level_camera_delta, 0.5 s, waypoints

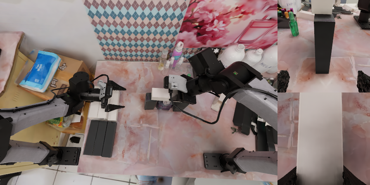R 130 532 193, -53 84 4, 7 -1 100, 39. L -80 584 200, 97 24 -3, -3 0 -100, 83. Camera 725, -1 93 36, 100 1 0

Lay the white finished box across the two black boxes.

R498504500499499500497 L500500500500500500501
